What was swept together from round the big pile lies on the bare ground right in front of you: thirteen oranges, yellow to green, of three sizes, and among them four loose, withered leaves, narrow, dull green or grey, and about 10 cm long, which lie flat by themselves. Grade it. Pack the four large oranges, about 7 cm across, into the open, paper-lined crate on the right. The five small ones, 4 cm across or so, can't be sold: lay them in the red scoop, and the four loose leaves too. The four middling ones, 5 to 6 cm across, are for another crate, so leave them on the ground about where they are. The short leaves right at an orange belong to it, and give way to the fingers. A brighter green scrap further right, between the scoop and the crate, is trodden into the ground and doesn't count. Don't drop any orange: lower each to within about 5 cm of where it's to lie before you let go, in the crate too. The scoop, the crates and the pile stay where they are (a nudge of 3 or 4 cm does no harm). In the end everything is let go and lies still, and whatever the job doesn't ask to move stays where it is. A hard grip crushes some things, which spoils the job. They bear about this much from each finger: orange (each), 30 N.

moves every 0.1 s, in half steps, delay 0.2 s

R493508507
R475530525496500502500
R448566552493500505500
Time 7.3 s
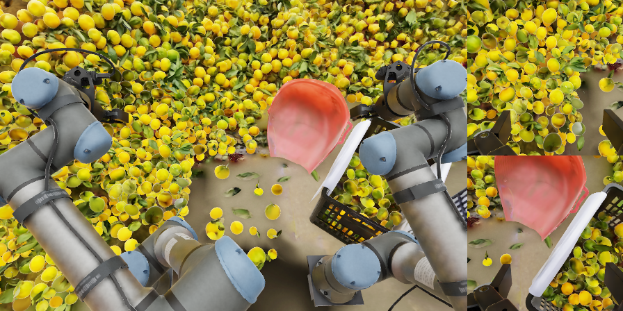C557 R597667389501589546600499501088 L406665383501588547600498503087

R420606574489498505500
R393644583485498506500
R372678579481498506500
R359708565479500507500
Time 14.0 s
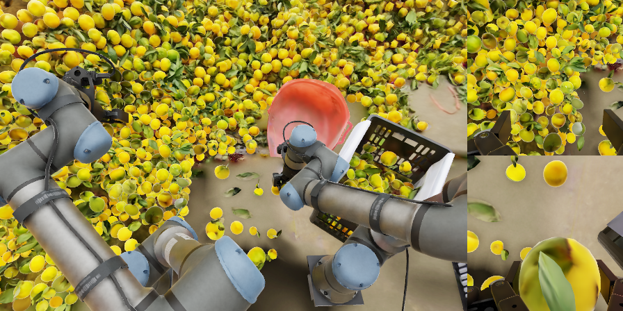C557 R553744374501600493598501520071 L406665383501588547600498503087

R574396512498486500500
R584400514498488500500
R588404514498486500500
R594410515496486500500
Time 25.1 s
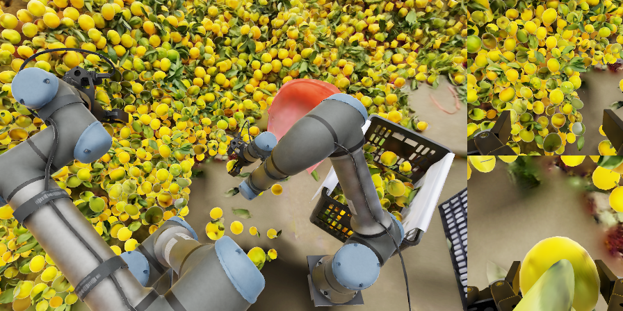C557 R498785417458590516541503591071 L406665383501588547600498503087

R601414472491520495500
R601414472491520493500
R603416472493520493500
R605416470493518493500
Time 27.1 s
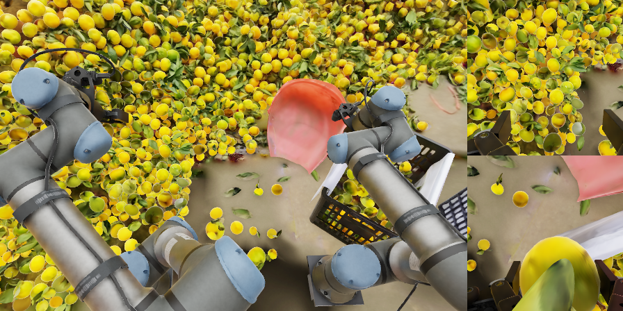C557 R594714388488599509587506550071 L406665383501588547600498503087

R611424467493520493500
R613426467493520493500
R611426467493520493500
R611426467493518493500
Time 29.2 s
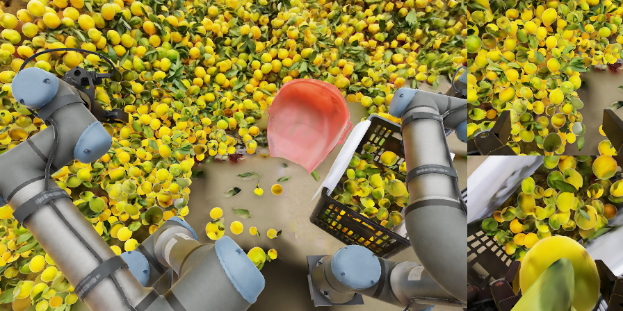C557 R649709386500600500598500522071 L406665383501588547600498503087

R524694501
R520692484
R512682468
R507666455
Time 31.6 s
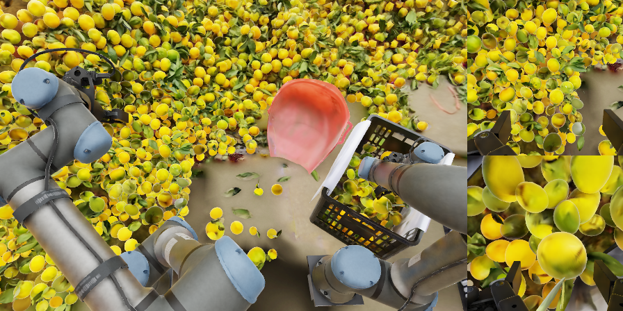C557 R646759373500600500598500522071 L406665383501588547600498503087

R427408531
R421410533
R414418536
R412422536
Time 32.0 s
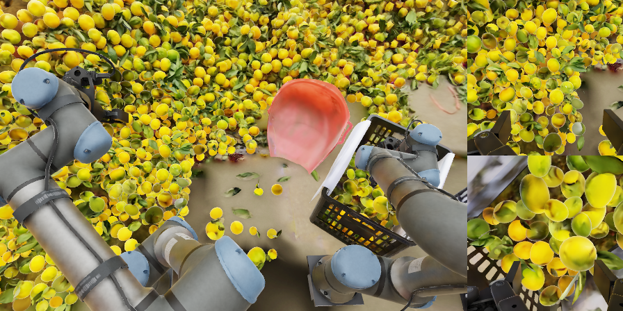C557 R633743378500600500598500522071 L406665383501588547600498503087

R409428535
R408430537
R440456523
R473480511
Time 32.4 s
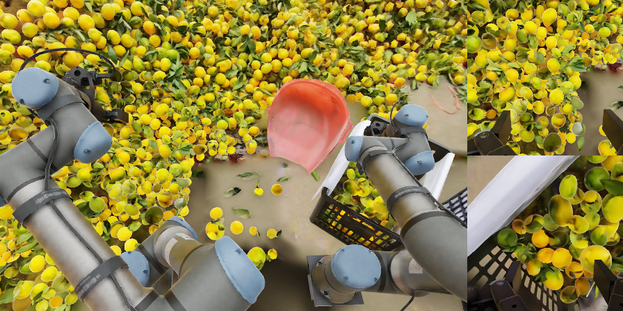C557 R617731384500600500598500522071 L406665383501588547600498503087

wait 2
R489496513
R457492547
R408488595
R350490634
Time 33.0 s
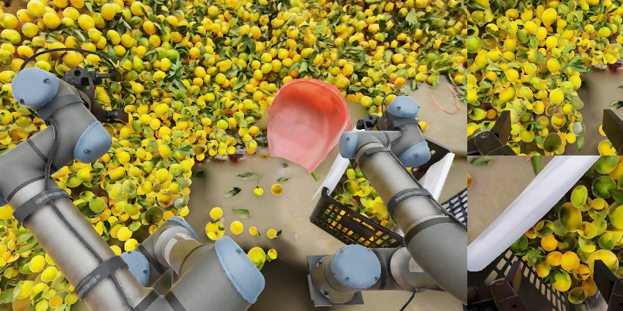C557 R611729390500600500598500522071 L406665383501588547600498503087

R296494653
R246502650
R209512630
R304512577
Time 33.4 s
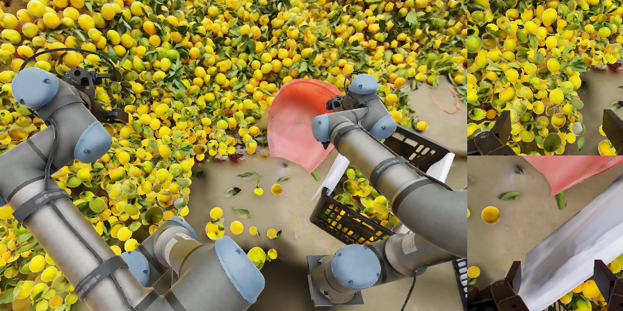C557 R574728416500600500598500522071 L406665383501588547600498503087

R297518554
R283524535
R302522529
R334522507
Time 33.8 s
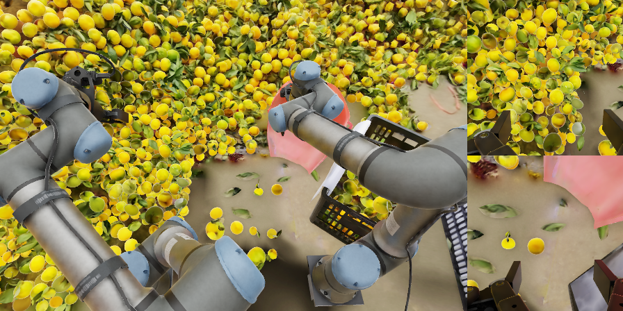C557 R539731426500600500598500522071 L406665383501588547600498503087

R359522498
R350522495
R433512496
R482502498
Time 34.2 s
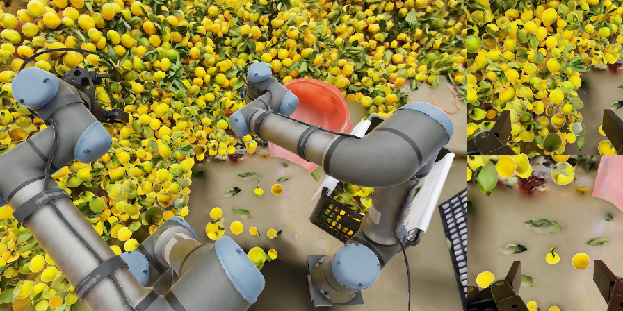C557 R509735426500600500598500522071 L406665383501588547600498503087

hold
hold
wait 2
R500500500500500500517
R500500500500500500517
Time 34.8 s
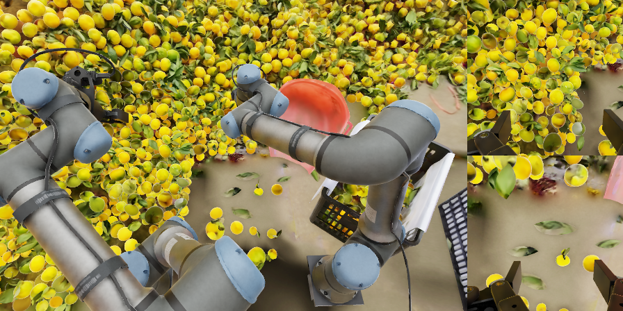C557 R508735426500600500598500522071 L406665383501588547600498503087

R500500500500500500516
hold
hold
hold
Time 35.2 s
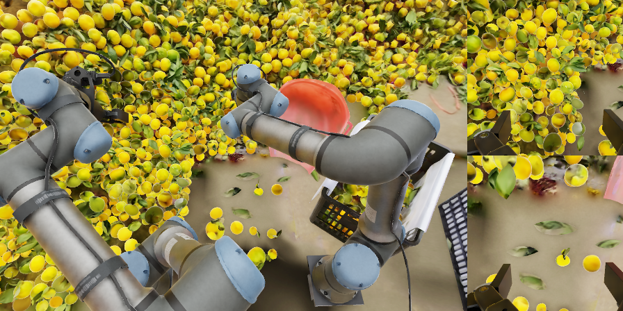C557 R508735426500600500598500522087 L406665383501588547600498503087

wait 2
R471530475494496501500
R404606404482490502500
R334700300466482502500
R372660334472486501500
R384676284468486498500
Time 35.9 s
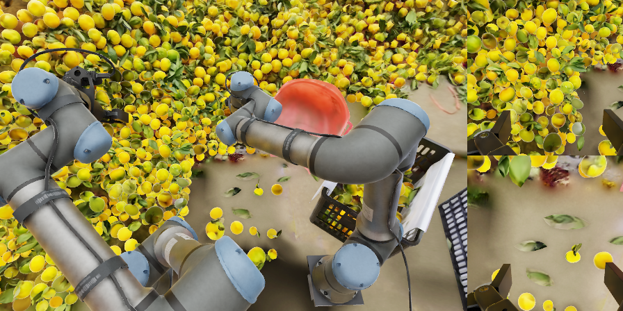C557 R494751411499600491596503527087 L406665383501588547600498503087

R412682246465484494500
R427662269469486492500
R470620310475488491500
R491574372483494492500
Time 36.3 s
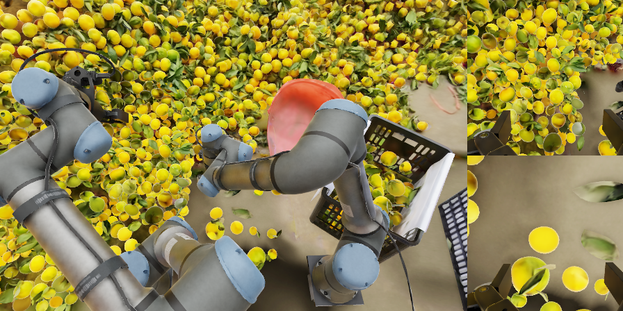C557 R476784368505595470593507536087 L406665383501588547600498503087

R495564390487494493500
R501514472
hold
hold
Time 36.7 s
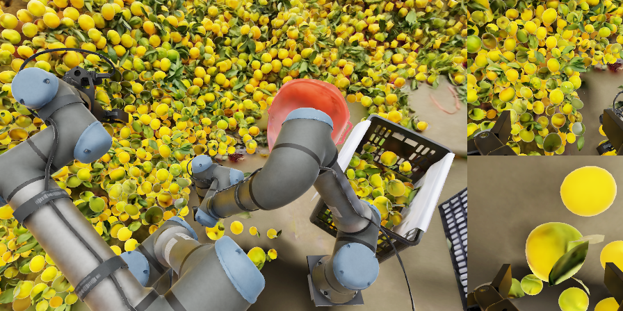C557 R474793352509593464592506538087 L406665383501588547600498503087

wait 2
R501532488
R506594465
R513620454
R512582466
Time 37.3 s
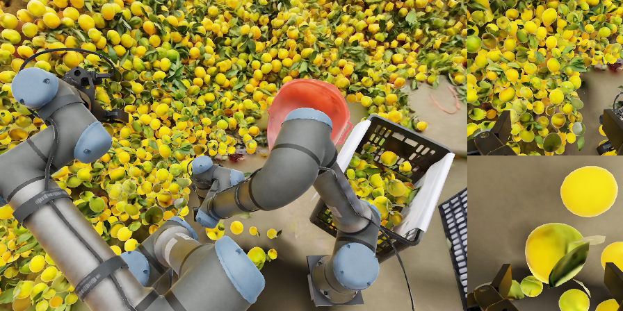C557 R475802349508593464592506538087 L406665383501588547600498503087

R505526489
hold
hold
hold
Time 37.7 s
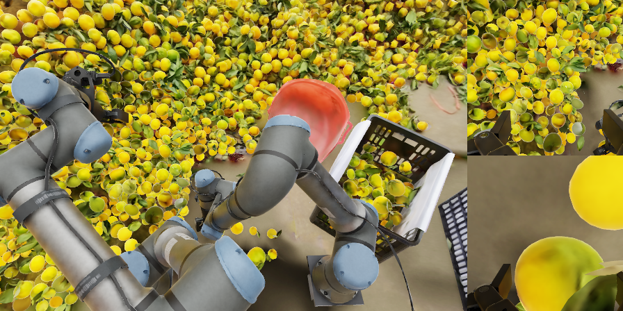C557 R476808346509593464592506538087 L406665383501588547600498503087

R502500498498500500491
R502498500498500500491
R500498500500500500492
hold
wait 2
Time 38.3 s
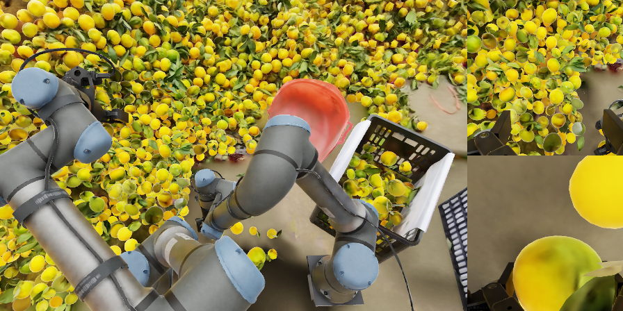C557 R476808346509593463592506538079 L406665383501588547600498503087

hold
R507474505
R513448511
R538416516504500504500
R557404520509498505500
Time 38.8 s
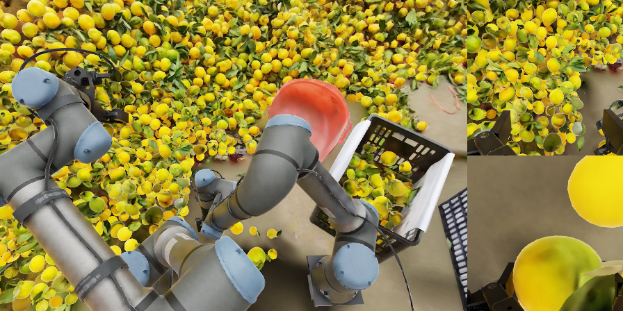C557 R477803347509593464592506538079 L406665383501588547600498503087

R579400521511498507500
R583406521511498507500
R591412520511500507500
R591414520513500507500
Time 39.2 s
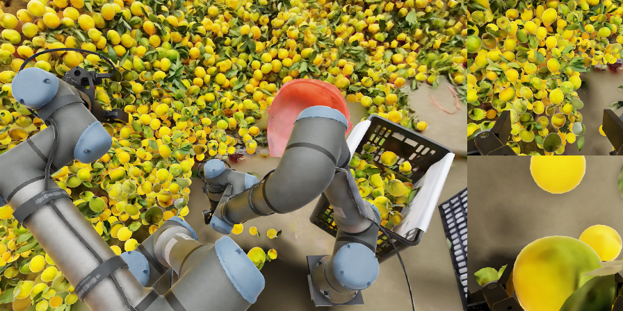C557 R489788350506595469592507539079 L406665383501588547600498503087

R595416521513500507500
R597418519513500507500
R601420518511498507500
R601422518511498507500
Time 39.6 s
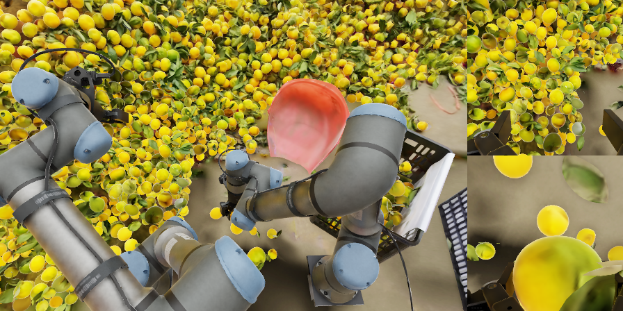C557 R506772354502597477592508540079 L406665383501588547600498503087

R603424518513498507500
R603424518513500507500
R603424516513500507500
R603426518511500507500
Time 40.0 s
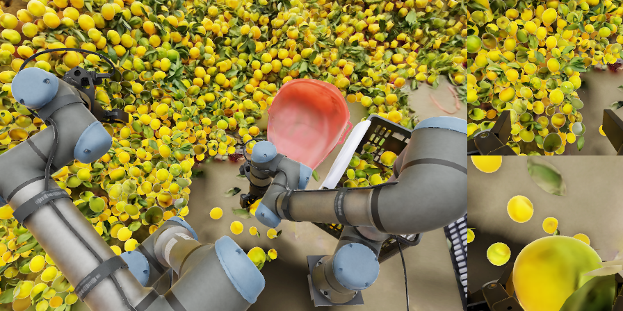C557 R524758357498599485591508541079 L406665383501588547600498503087

R605428516513498507500
R605428518513498507500
R605428518513498507500
R605428518511500507500
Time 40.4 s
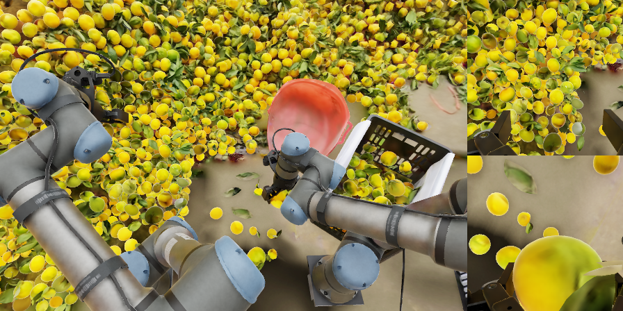C557 R542745360494600492590509543079 L406665383501588547600498503087

R605428518511500507500
R605428518513500507500
R605428518513498507500
R607430518513498507500
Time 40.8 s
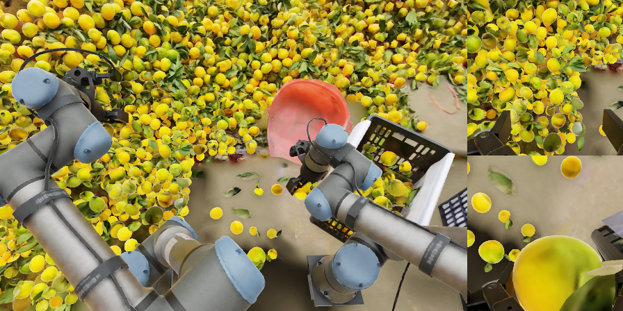C557 R561732364490599499590509543079 L406665383501588547600498503087

R605430520513500507500
R607430520513500507500
R605428518513500507500
R607428518511498507500
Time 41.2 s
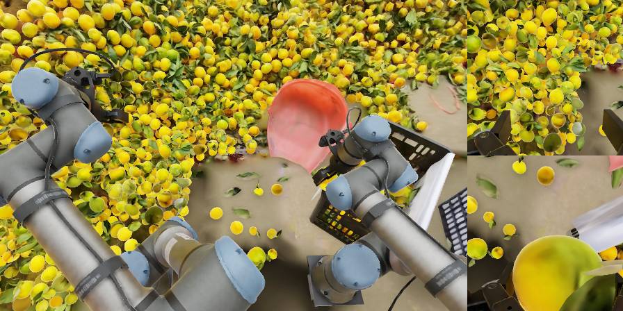C557 R583718367486599509589509545079 L406665383501588547600498503087

R605430518511498509500
R605432520511498509500
R605432518513500507500
R607432520513500507500
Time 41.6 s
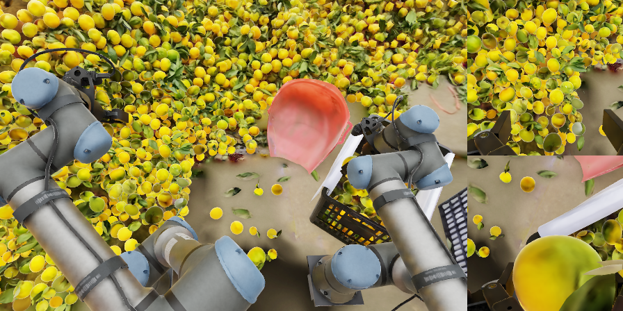C557 R600707370481597515588510546079 L406665383501588547600498503087

R607430520513500507500
R607432520511498507500
R605432520511498507500
R607434520513498507500
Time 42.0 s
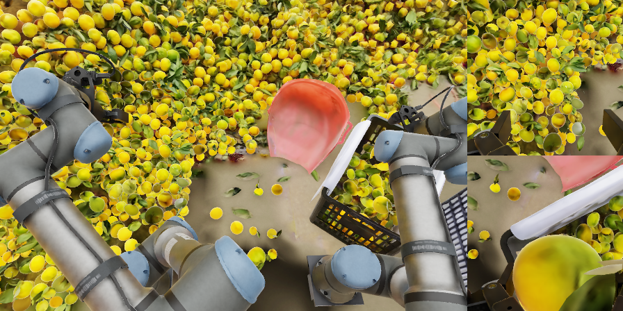C557 R619695374478595522588510547079 L406665383501588547600498503087

R568458512509500505500
R529482505
hold
hold
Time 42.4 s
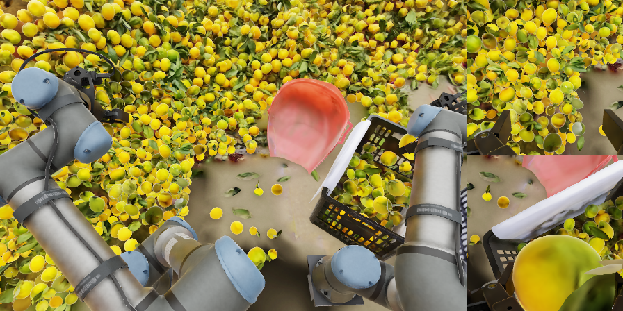C557 R632687376475593527587510548079 L406665383501588547600498503087

hold
R503506506
R508522521
R515550543
R523582562
R527608575
R530632581
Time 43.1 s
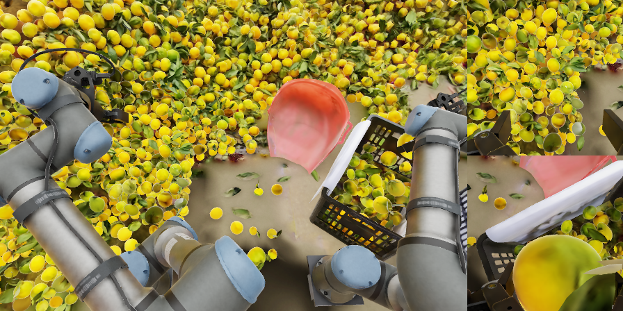C557 R635694382475593527587509548079 L406665383501588547600498503087

R526652582
R521670574
R516678565
R508684549
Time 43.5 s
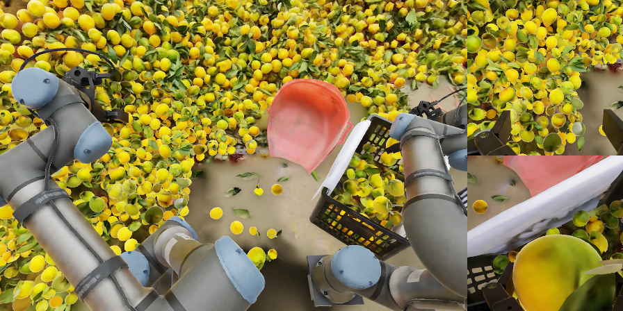C557 R640723398475593527587509548079 L406665383501588547600498503087

R502682534
R494674517
R490662503
R487646493
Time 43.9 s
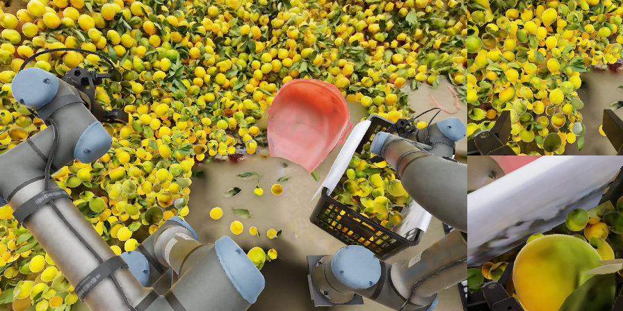C557 R641752404475593527587509548079 L406665383501588547600498503087

R486624485
R486600484
R486574484
R491546489
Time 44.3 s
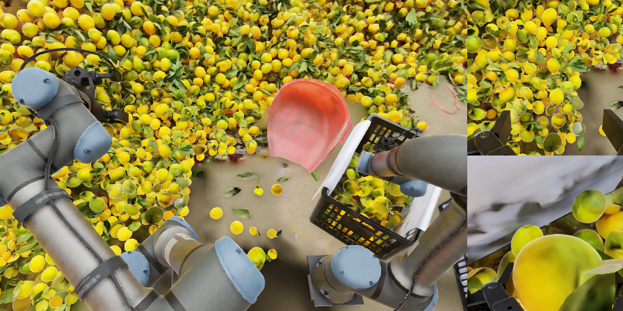C557 R638775403475593527587510548079 L406665383501588547600498503087

R495520493
R500506498
hold
hold
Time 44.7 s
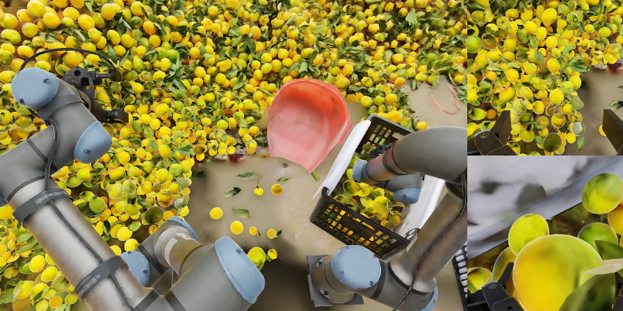C557 R637780401475593527587510548079 L406665383501588547600498503087

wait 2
R500500500500500500509
R500500500500500500509
R502474496500500500508
R503448492
R494410483500484496500
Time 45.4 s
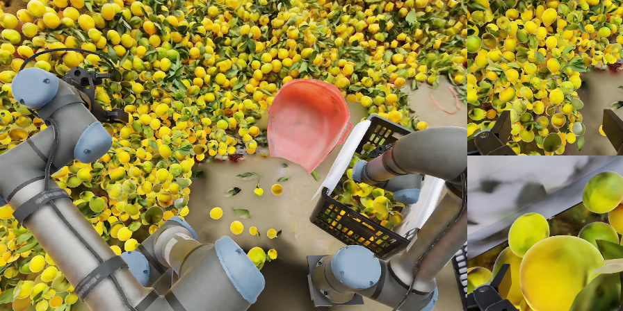C557 R637780401475593527587510548088 L406665383501588547600498503087

R485396476497468492500
R470386469497454490500
R460390468495454491500
R445398464495454491500
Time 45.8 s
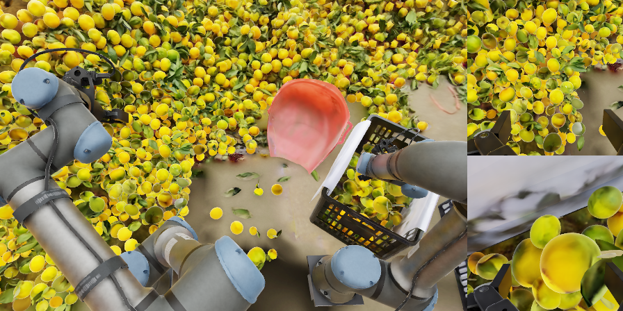C557 R634761396474594520577508564088 L406665383501588547600498503087

R439402463495456489500
R431410458497456488500
R427412458497456488500
R420418455497456490500
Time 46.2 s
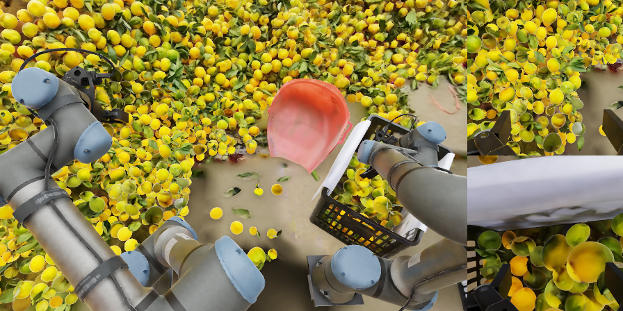C557 R623743389476597510557505582088 L406665383501588547600498503087

R418422453495456491500
R416426453495454491500
R416428451495454489500
R414432450495454489500
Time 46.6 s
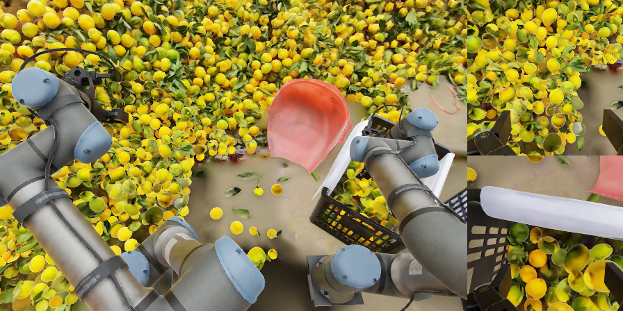C557 R610731382480598502535505593088 L406665383501588547600498503087

R413432448497456490500
R444456466497472494500
R478480484500488498500
hold
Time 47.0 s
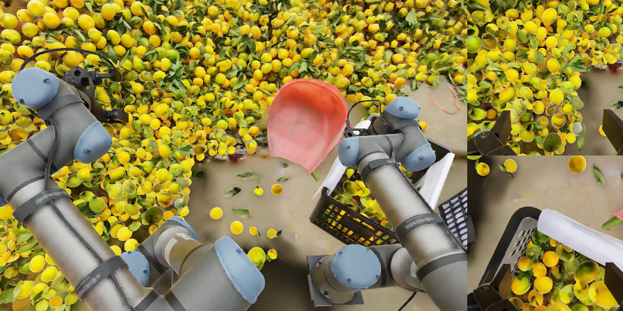C557 R595720373486599495510506599088 L406665383501588547600498503087

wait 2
R494506501
R477518509500496500500
R450536518498494498500
R420556523496490498500
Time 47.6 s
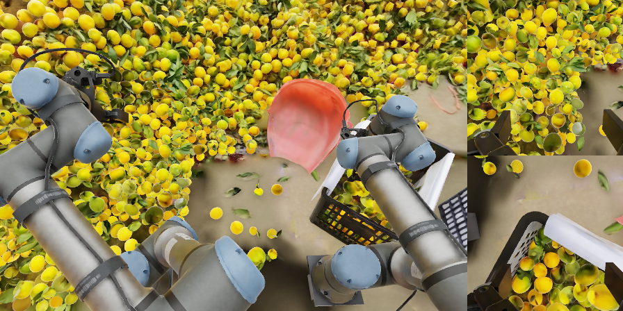C557 R593721374486599495509506599088 L406665383501588547600498503087

R394574522496488496500
R371590515496484498500
R353602503496482496500
R343612482496480496500
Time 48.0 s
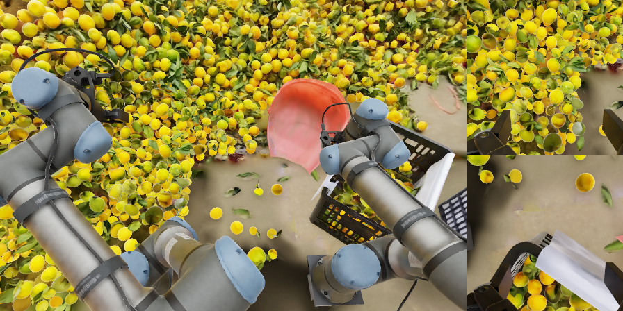C557 R577732378488599492502508600088 L406665383501588547600498503087

R334616459495478495500
R337618434497476494500
R349616411497476494500
R365614391497478494500
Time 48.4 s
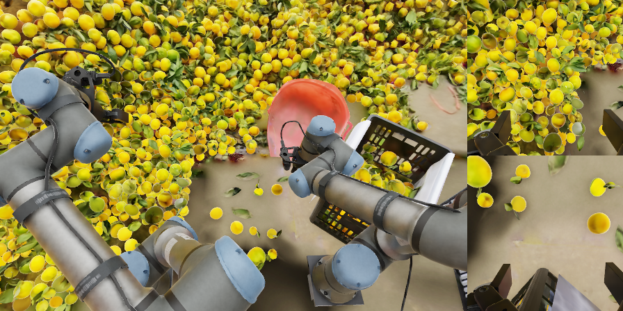C557 R545755371493599488487511599088 L406665383501588547600498503087

R385608376497478494500
R406598368497478494500
R430586367499478494500
R451574373499480494500
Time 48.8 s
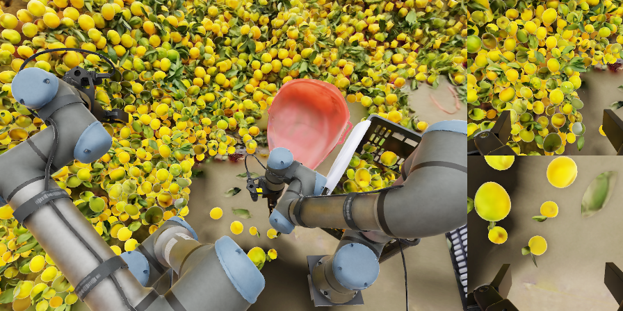C557 R524774349498599486474513596088 L406665383501588547600498503087

R470562385499482494500
R484552401500486496500
R493540418500488496500
R499528440500492498500
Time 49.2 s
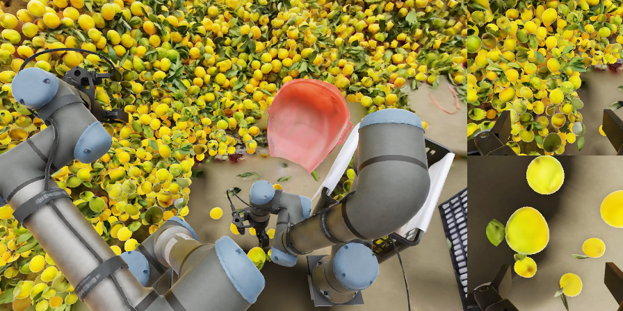C557 R519785329502599486464514592088 L406665383501588547600498503087

R502516464500494498500
R502506484
R501502494
hold
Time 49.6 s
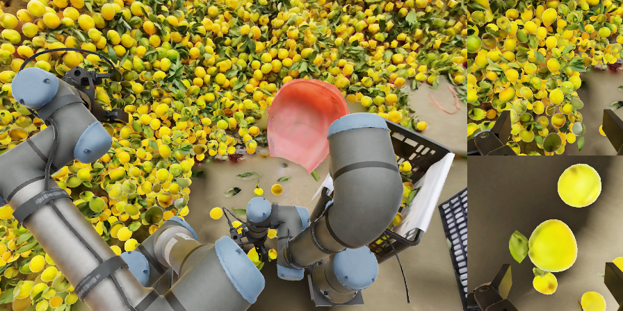C557 R518787323503599486461514591088 L406665383501588547600498503087

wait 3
R500510498
R496534496
R495566493
R499590490
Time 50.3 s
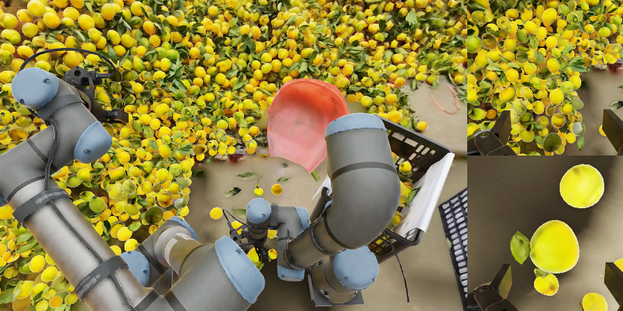C557 R518791322503599486461514591088 L406665383501588547600498503087

R507594487
R515584488
R515558492
R510528497
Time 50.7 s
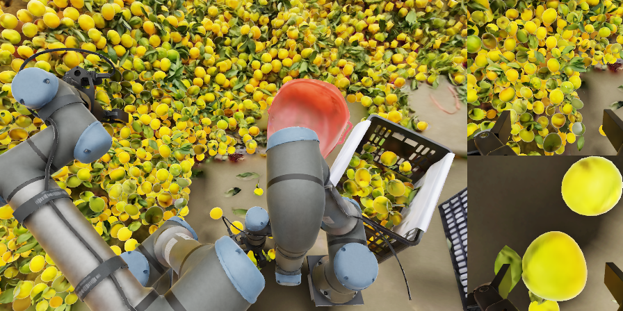C557 R519806320503599486461514591088 L406665383501588547600498503087

R502506500
hold
hold
hold
